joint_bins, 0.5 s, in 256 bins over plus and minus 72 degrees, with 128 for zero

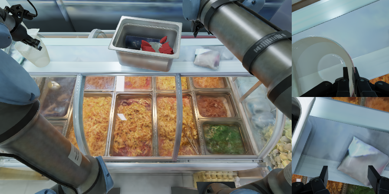R joints -75 -110 -78 -71 86 1, 700 -267 177, 21 -2 -98, 21 -98 7, 63. L joints -55 -109 -89 -57 78 53, 662 535 123, 32 -2 -95, -34 -94 -9, 9. Camera 72 3 665, 49 0 -87, 0 -100 0

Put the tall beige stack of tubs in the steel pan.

120 126 121 139 124 164 185 128 128 128 128 128 128 1
